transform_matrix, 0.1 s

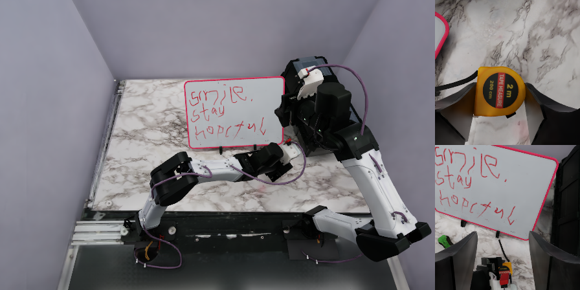R 300 -179 366, 86 32 -40, 35 -94 0, 60. L 229 -197 90, 40 -72 -56, -89 -46 -4, 58. Camera -163 42 954, 49 0 -87, -1 -100 0
right matrix: 0.369 0.350 0.861 0.300 0.142 -0.937 0.319 -0.179 0.918 0.005 -0.396 0.366; gripper: 0.060
left matrix: 0.224 -0.889 0.399 0.229 -0.518 -0.455 -0.724 -0.197 0.825 -0.044 -0.563 0.090; gripper: 0.058

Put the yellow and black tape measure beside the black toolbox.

right matrix: 0.368 0.350 0.861 0.299 0.142 -0.937 0.320 -0.179 0.919 0.004 -0.394 0.367
left matrix: 0.201 -0.904 0.378 0.224 -0.475 -0.427 -0.769 -0.237 0.857 -0.024 -0.515 0.103; gripper: 0.017
